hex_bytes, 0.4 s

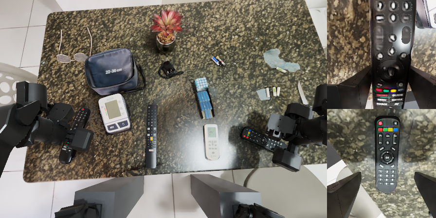R 348 560 62, -1 100 -2, 43 2 90, 69. L -308 561 67, 0 100 -2, 98 -1 -22, 39. Camera 655, -2 96 28, 100 2 0

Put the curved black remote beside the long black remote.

8008008008008008002D6900C9D7D17F880672FB9A
